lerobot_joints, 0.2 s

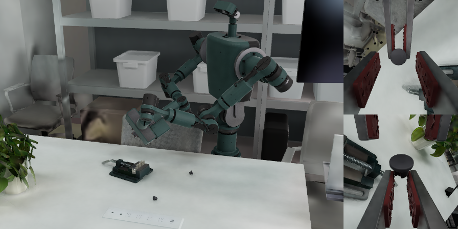R joints 152 -112 -14 63 0 -73 -135, 518 85 156, 89 19 -42, 45 -52 73, 11. L joints -132 -108 85 -71 -41 105 133, 523 125 181, -7 -83 -55, -46 52 -73, 31. Camera 947 1738 870, -32 -88 -34, -94 34 0
{"right_j1.pos": 152.4, "right_j2.pos": -111.7, "right_j3.pos": -14.0, "right_j4.pos": 62.6, "right_j5.pos": 0.3, "right_j6.pos": -73.5, "right_j7.pos": -135.0, "right_grip.pos": 12, "left_j1.pos": -131.5, "left_j2.pos": -108.2, "left_j3.pos": 84.7, "left_j4.pos": -71.5, "left_j5.pos": -41.2, "left_j6.pos": 105.1, "left_j7.pos": 133.1, "left_grip.pos": 37}

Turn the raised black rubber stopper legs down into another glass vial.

{"right_j1.pos": 152.4, "right_j2.pos": -111.4, "right_j3.pos": -14.2, "right_j4.pos": 62.8, "right_j5.pos": 0.1, "right_j6.pos": -73.5, "right_j7.pos": -134.9, "right_grip.pos": 7, "left_j1.pos": -131.8, "left_j2.pos": -108.3, "left_j3.pos": 85.1, "left_j4.pos": -70.6, "left_j5.pos": -41.0, "left_j6.pos": 104.7, "left_j7.pos": 133.1, "left_grip.pos": 36}
